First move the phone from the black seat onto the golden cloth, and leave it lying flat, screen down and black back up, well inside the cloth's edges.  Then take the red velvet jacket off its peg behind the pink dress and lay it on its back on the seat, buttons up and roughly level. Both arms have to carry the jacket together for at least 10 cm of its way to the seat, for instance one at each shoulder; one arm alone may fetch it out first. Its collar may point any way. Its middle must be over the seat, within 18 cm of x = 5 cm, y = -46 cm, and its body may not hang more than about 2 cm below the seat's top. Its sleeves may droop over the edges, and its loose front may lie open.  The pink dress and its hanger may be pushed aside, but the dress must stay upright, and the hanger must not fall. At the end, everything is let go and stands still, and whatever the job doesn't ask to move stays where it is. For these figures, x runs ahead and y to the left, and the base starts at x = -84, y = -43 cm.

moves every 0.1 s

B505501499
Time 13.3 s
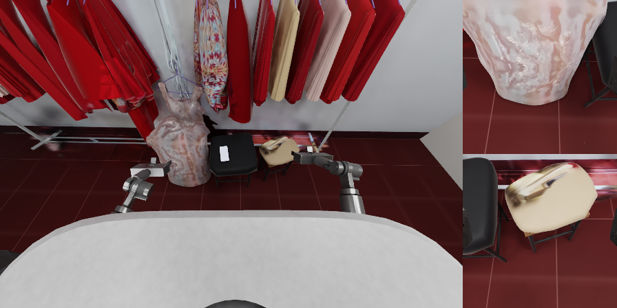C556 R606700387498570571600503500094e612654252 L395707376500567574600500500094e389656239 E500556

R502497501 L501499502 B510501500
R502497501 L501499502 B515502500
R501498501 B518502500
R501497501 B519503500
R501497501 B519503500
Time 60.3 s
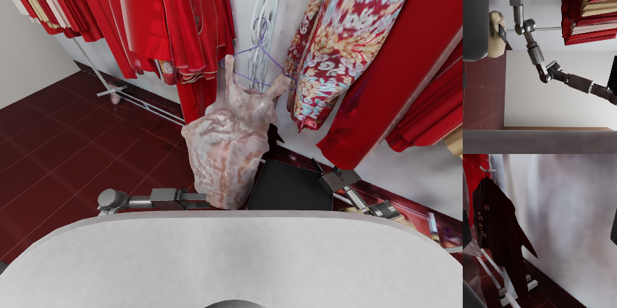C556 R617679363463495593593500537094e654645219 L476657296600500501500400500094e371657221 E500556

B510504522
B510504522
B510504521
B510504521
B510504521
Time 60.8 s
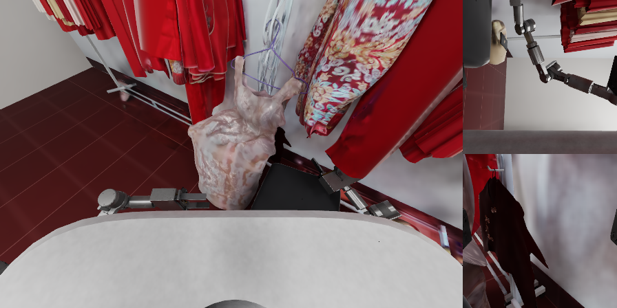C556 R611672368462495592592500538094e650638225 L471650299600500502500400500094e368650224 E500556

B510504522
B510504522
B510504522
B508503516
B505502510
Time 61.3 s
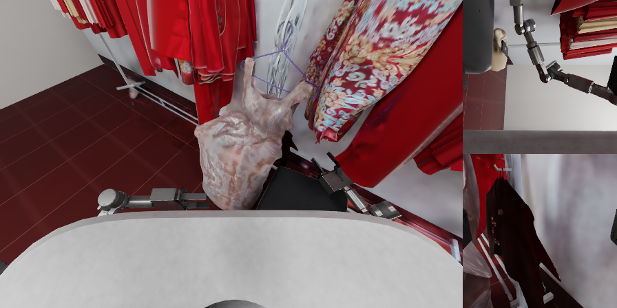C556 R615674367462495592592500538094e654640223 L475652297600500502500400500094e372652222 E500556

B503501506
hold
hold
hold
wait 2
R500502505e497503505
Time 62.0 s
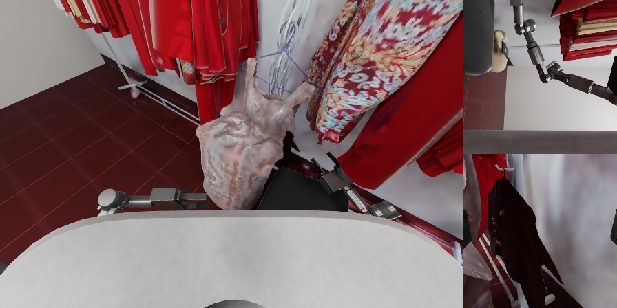C556 R615674366462495592593500538094e653641224 L475652297600500502500400500094e372652222 E500556

R499505520501500499500e490509518
R497508539e481515536
R493510554501500499500e473518551
R486511562500499498500e468516561
R477510565499497499500e466511567
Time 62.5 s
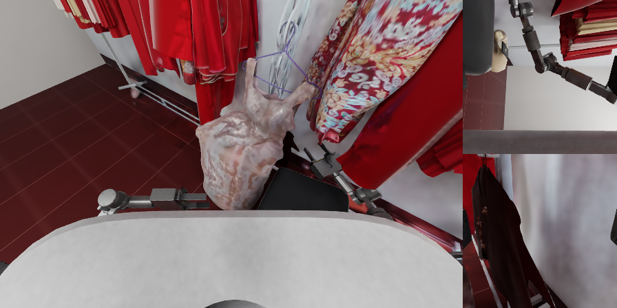C556 R612680390461497592592498539094e642647245 L475652297600500502500400500094e372652222 E500556

R470508563498496500500e466504567
R467504555498496500500e469499560
R470501542498496500500e475496547
R479500525498497501500e484496529
R491499510e493498511
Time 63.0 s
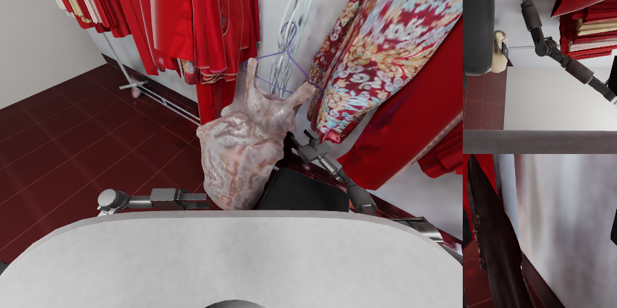C556 R598681412455499590590500545094e629646269 L475652297600500502500400500094e372652222 E500556

R498499503
hold
hold
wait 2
R478501503500496500500e491500509
R437501506500487500500e475497526
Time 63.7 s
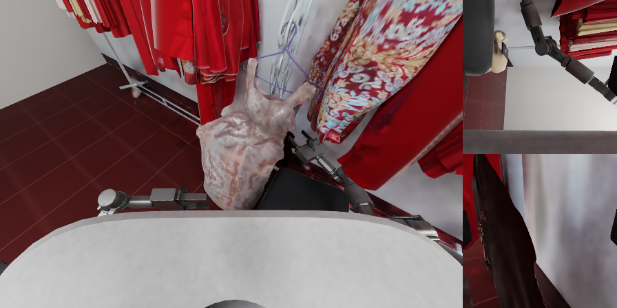C556 R592683412451501587587501549094e627646271 L475652297600500502500400500094e372652222 E500556

R426499505500485500500e472495530
R460498503500492500500e485497516
R491499501
hold
hold
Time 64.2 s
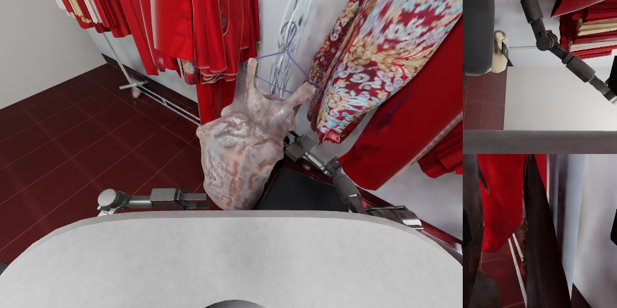C556 R576681413442500581581501558094e620645278 L475652297600500502500400500094e372652222 E500556

hold
hold
R500501500500500500460
R500501500500500500460
R500500500500500500460
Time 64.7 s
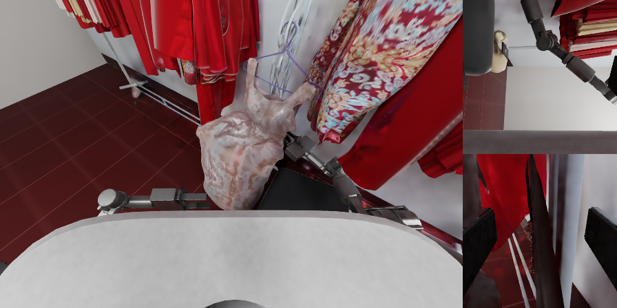C556 R576682413442500581581501558052e620645278 L475652297600500502500400500094e372652222 E500556

R500500500501500500460
R500500500500500500472
R499500501500500500487
R500501500500500500488
R500500500500500500488
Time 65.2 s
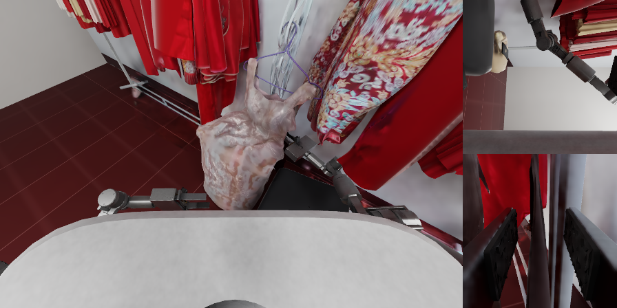C556 R575682413442500581581500558030e620645278 L475652297600500502500400500094e372652222 E500556

hold
hold
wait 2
R499497497500499500490e503501496
R496488488500496500490e512504487
R491482481500494500490e518505480
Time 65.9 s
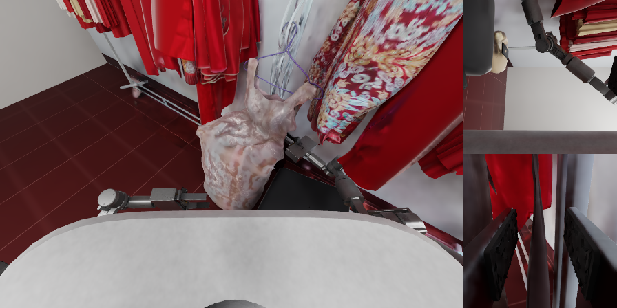C556 R575679410439501580580502561030e622646275 L475652297600500502500400500094e372652222 E500556

R490485482501495500490e515504483
R494494491501497499490e507502492
R499499498
hold
hold
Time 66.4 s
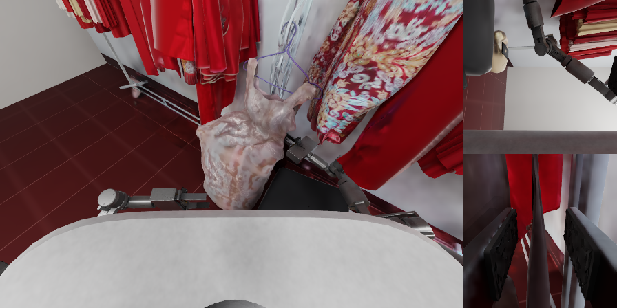C556 R573678406436501577577501564030e627646271 L475652297600500502500400500094e372652222 E500556

hold
R505501498e502500499
R517508491500499499490e509499497
R532516480499497499490e518496494
R548520471499496499490e526494492
R561519462499495500490e532491490
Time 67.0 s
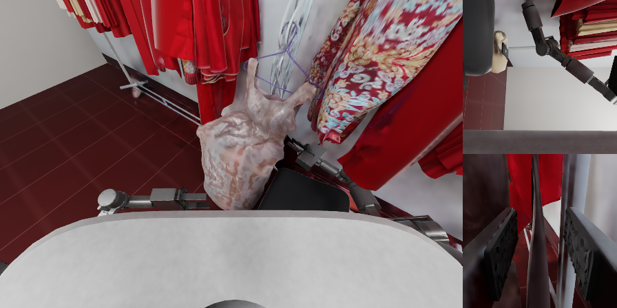C556 R588684396433502574574501567030e634645268 L475652297600500502500400500094e372652222 E500556

R569514455500495500490e535489488
R574507450501496500490e537487486
R574499447502497501490e537486485
R571492446503497501490e534485485
R564486449504498501490e530485487
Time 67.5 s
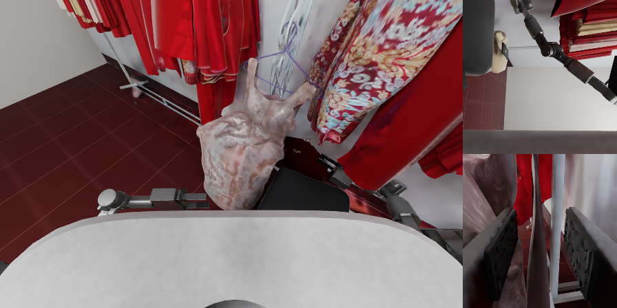C556 R625685369428499569569500572030e652638262 L475652297600500502500400500094e372652222 E500556

R554484456505499501490e526486488
R540486465504499501490e520489491
R524490480e511494494
R509496493e504498496
R502499498
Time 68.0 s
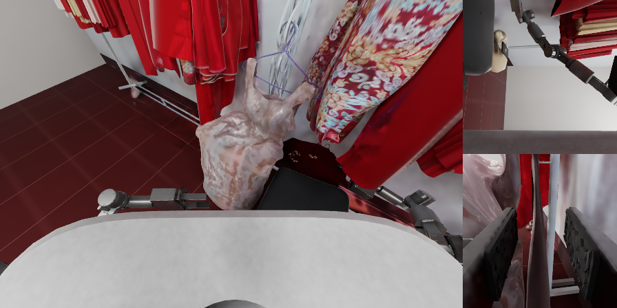C556 R640680357427495568568498573030e660634258 L475652297600500502500400500094e372652222 E500556

hold
hold
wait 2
R500500499502500500490e499501499
R501499495505500498490e500501497
R502497490508501495490e500502491
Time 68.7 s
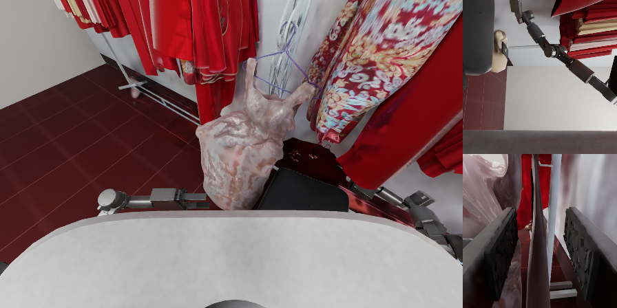C556 R640679357427493568568492573030e660633258 L475652297600500502500400500094e372652222 E500556

R503497483512501492490e500503486
R504497478515501490490e502502486
R505496475517501489490e503501486
R506495473519502488490e503501485
R506494471520503488490e503501483
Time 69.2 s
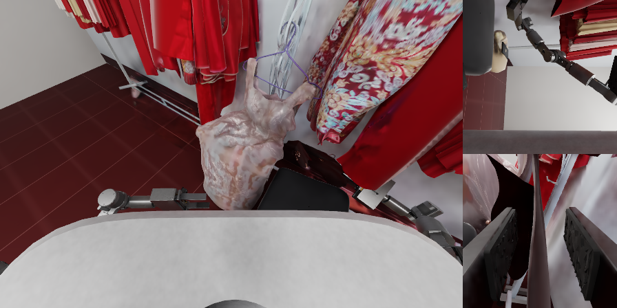C556 R642677344427487567565458563030e661634250 L475652297600500502500400500094e372652222 E500556

R507493471521503487490e503501483
R507493471521503487490e503500484
R507492472520504487490e503500483
R506493474519504488490e502500482
R506494477517504489490e502499487
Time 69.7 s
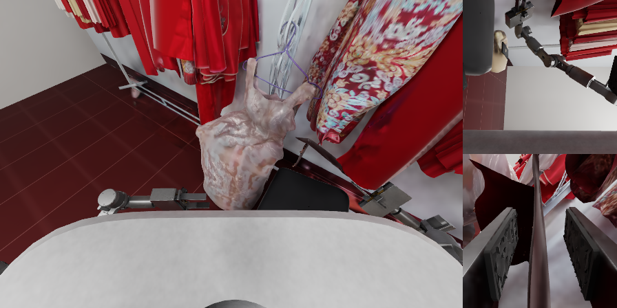C556 R646673330427480565554425537030e663634242 L475652297600500502500400500094e372652222 E500556

R505494481513504491490e502500488
R504496486510503494490e501500491
R502499491507501496490e502499499
R501499497503501498490e501500500
hold
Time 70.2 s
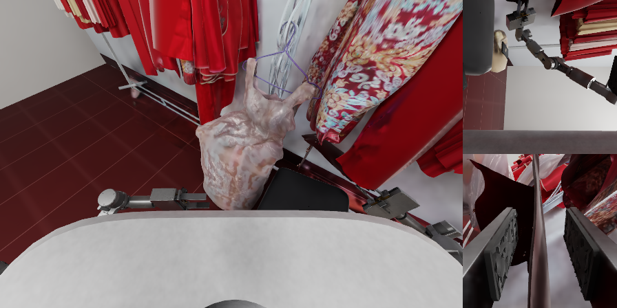C556 R648671325427478565549417526030e664634239 L475652297600500502500400500094e372652222 E500556

hold
hold
hold
hold
hold
R501501496e501499500
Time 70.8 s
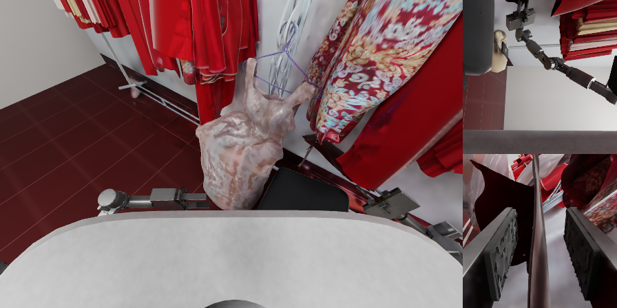C556 R648671325428478565549416525030e664633237 L475652297600500502500400500094e372652222 E500556

R504500486500499498490e505496492
R508498472500497496490e511491480
R511495458499496495490e517485470
R512491446498495495490e521478459
R511487436498493495490e524469454
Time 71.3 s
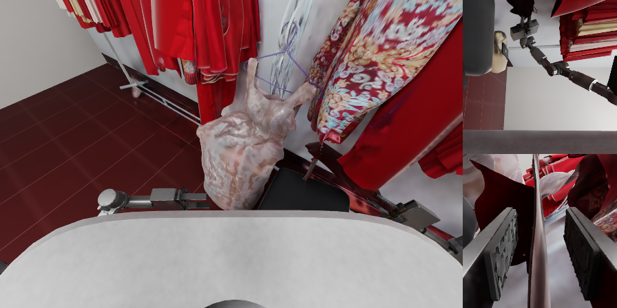C556 R652668305422483560541414529030e671625224 L475652297600500502500400500094e372652222 E500556

R509481429497492496490e527460453
R505473424495491497490e528450451
R502466420493489500490e528440455
R498459420491489503490e528433464
R495450425489490505490e527425472
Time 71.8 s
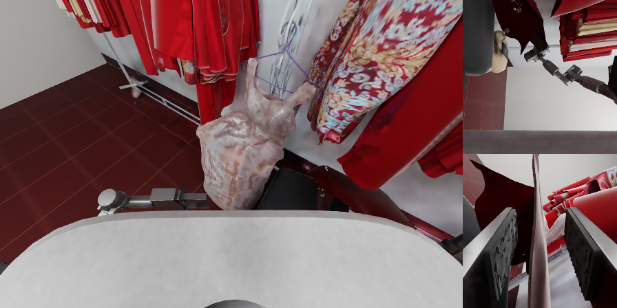C556 R653650265412489546534418545030e686596203 L475652297600500502500400500094e372652222 E500556

R494444431487492508490e525420483
R494439439484494510490e522420497
R494436451482497511490e519421509
R495437464481500511490e516425521
R497440477480503511490e513433532
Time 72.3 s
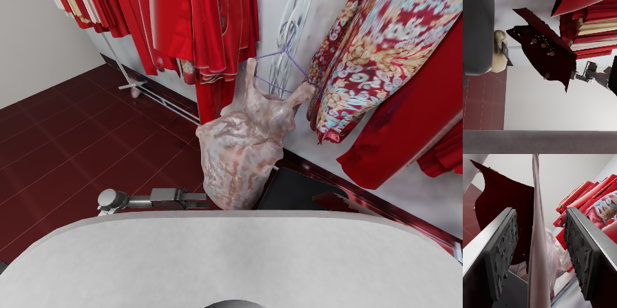C556 R650617239412485545545442568030e696557205 L475652297600500502500400500094e372652222 E500556

R498446488479506509490e509441539
R499454497479507507490e506450544
R501463504480508505490e503460545
R502471509481508503490e501470545
R502480509482508502490e500478542
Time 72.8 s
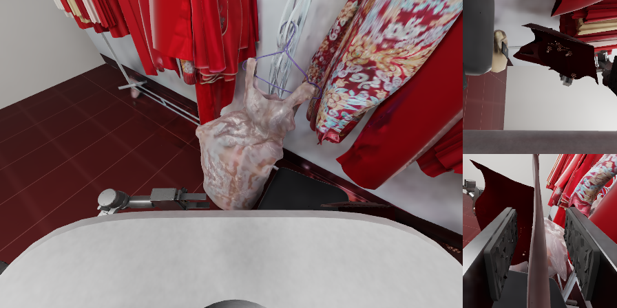C556 R650596240421495561560472575030e698534226 L475652297600500502500400500094e372652222 E500556

R502487509486506500490e499485534
R501492507490504500490e499490525
R501495504494503500490e499495515
R500498501e500499506
hold
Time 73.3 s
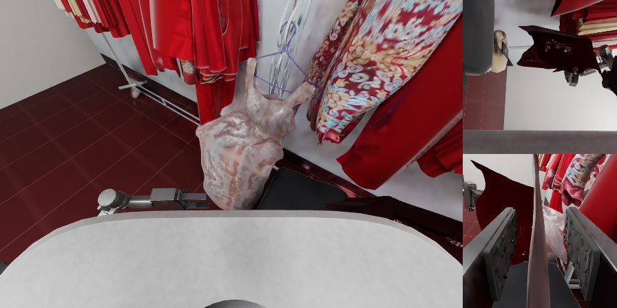C556 R651593242425504566565481574030e698530236 L475652297600500502500400500094e372652222 E500556

hold
hold
hold
hold
hold
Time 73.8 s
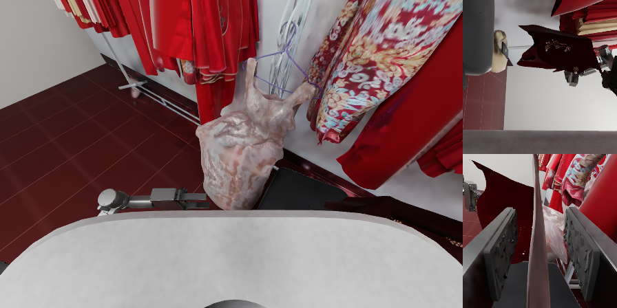C556 R651593242425504566565481574030e698530236 L475652297600500502500400500094e372652222 E500556

hold
R500501499e500501499
R499503498499500502490e500502496
R498505497497500504490e501503492
R497508496496501505490e501505488
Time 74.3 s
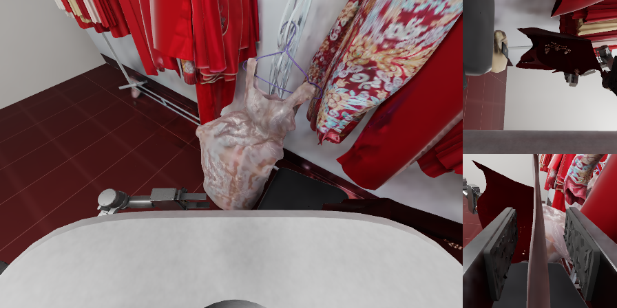C556 R650594241425503566565486575030e698531234 L475652297600500502500400500094e372652222 E500556

R495511495495502507490e501507483
R494513493493502508490e501509479
R494515493492502509490e500510477
R493517493492502511490e499512473
R491518493492503512490e498514470
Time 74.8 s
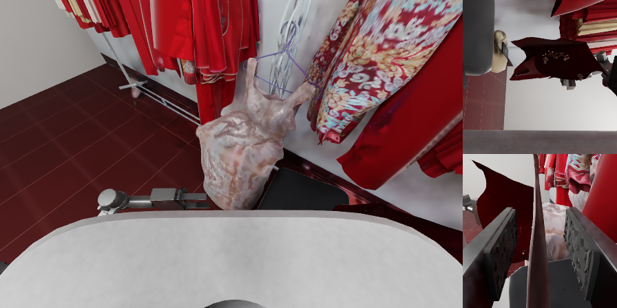C556 R647602238427500569568508572030e698536222 L475652297600500502500400500094e372652222 E500556

R490520494491503513490e497516469
R490522494490503514490e495516467
R490523494489503514490e493516464
R490524495488503514490e491517464
R490526497488504515490e490519464
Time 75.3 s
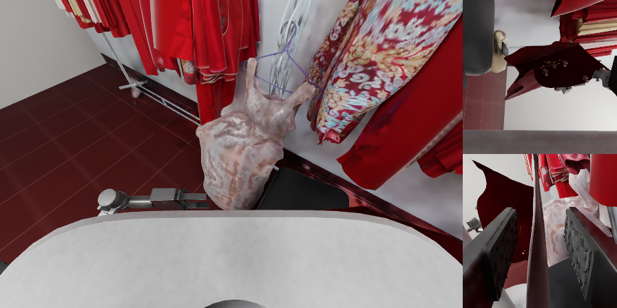C556 R642614236432497573566541563030e695544205 L475652297600500502500400500094e372652222 E500556

R489526499488505515490e488521463
R490526501489505515490e486521463
R491527502489505516490e484522464
R492528503488505516490e482522465
R493527505488505516490e481521466
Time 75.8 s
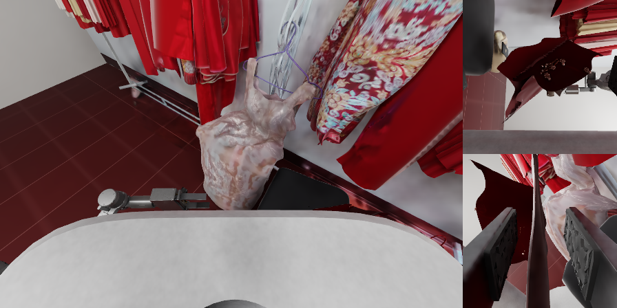C556 R637628237440496580554571545030e688555186 L475652297600500502500400500094e372652222 E500556

R495526506488506516490e479521468
R496526506489506516490e478521470
R498526506489507515490e477522472
R499525508490507515490e477520474
R501523507490507515490e476520475
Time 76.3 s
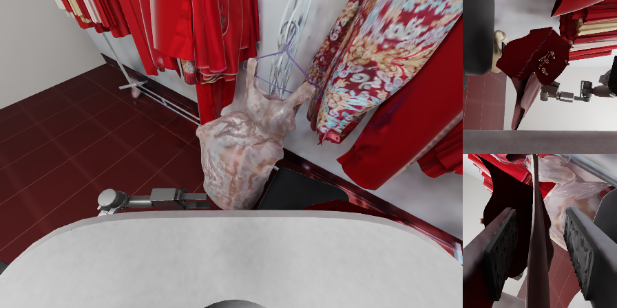C556 R636641240451498587535591522030e677566171 L475652297600500502500400500094e372652222 E500556

R502522507491507515490e476518478
R503521506492507514490e477518480
R503519506492507513490e478516482
R504518505493507513490e480514485
R504516504494507512490e481514487
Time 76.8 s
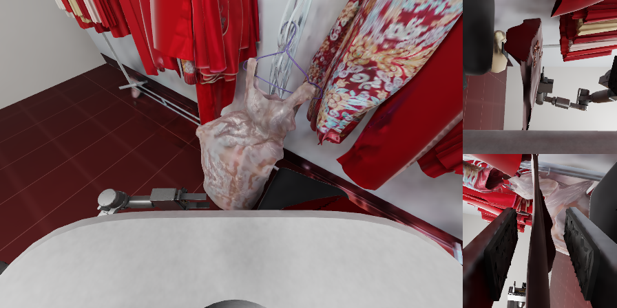C556 R637651243462501593514599505030e666574162 L475652297600500502500400500094e372652222 E500556

R504514504495506510490e483511489
R504512503496505508490e485509491
R504509502497504507490e488507493
R503506501497503506490e492505495
R502504501498502504490e495502497
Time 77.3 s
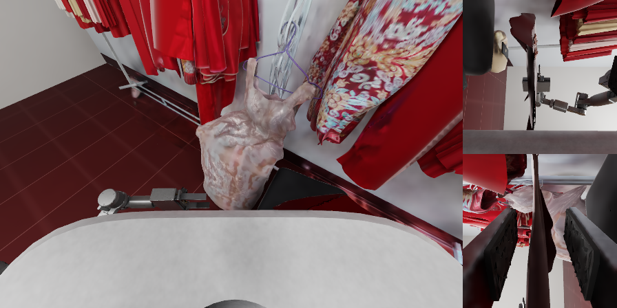C556 R639656245469502595502600498030e660578158 L475652297600500502500400500094e372652222 E500556

Re498501499
hold
hold
hold
hold
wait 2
